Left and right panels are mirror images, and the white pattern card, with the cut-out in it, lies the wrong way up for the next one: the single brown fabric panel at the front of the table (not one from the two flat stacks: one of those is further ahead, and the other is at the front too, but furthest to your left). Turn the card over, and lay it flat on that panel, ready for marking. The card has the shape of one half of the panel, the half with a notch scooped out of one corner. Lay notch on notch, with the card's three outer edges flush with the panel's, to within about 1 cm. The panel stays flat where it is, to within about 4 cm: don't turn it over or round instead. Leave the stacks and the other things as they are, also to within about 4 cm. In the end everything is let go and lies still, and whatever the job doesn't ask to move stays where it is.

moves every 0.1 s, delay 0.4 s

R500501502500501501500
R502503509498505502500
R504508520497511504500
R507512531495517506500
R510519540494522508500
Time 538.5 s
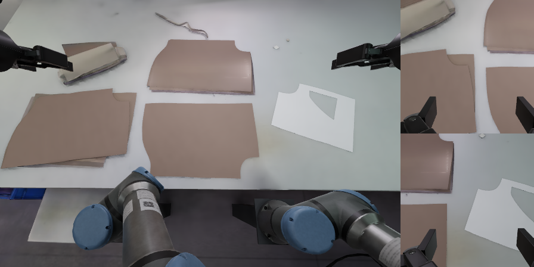C568 R590580328500586551600500498087 L409582329501587549600499499088

R515525548493526510500
R521534555492531511500
R528543559492535512500
R535553561491538512500
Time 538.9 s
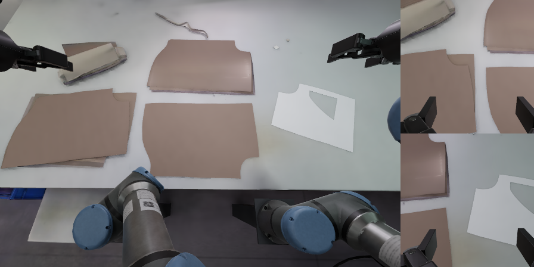C568 R592584337503589546598506480087 L409582329501587549600499499088

R542564560491539512500
R549573558491541512500
R554581553491542511500
R558587545491542510500
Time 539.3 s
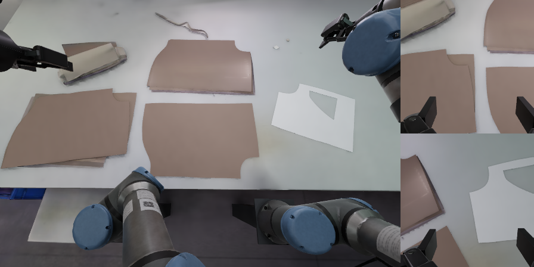C568 R601599358507594534579515441087 L409582329501587549600499499088

R560592536492541509500
R560594527492539508500
R557591519493536507500
R552586511493533506500
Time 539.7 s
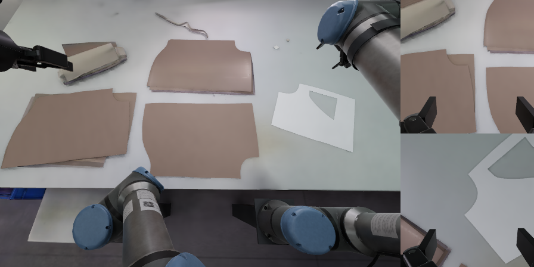C568 R620628378507598518537514408087 L409582329501587549600499499088

R546577504494529505500
R538565500495524504500
R528549498496517503500
R517531498498511502500
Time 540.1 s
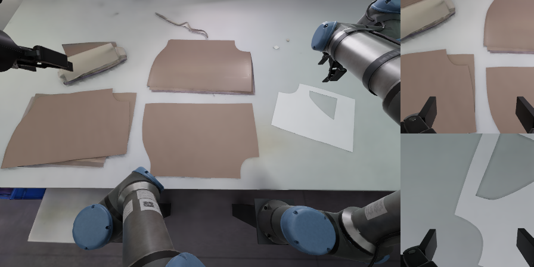C568 R640661385504600506490506401087 L409582329501587549600499499088

R508513500499505501500
R502503501
hold
hold
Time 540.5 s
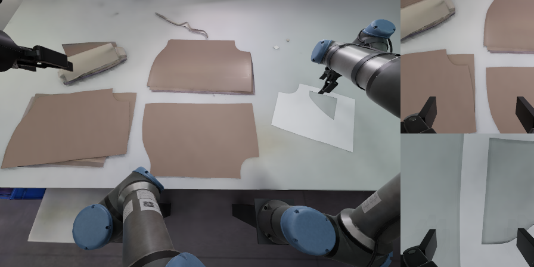C568 R652681385500600500466500406087 L409582329501587549600499499088

hold
R501502500500500500460
R501503500500500500460
R502503500500500500460
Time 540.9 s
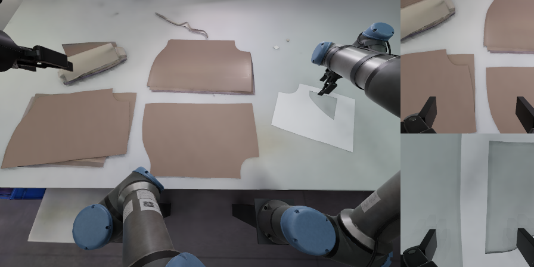C568 R652681385500600500465500406087 L409582329501587549600499499088

R502503500500500500465
R502503499500500500481
R502503500500500500488
R502503500
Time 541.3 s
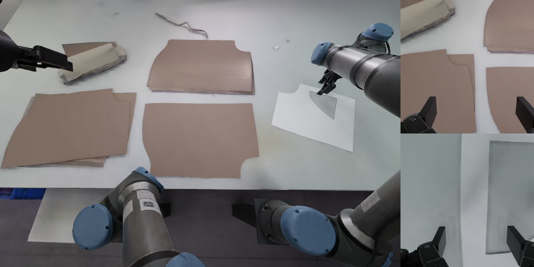C568 R652682385500600500465500406061 L409582329501587549600499499088

R502503500
R502502500
R502502500
R501502500
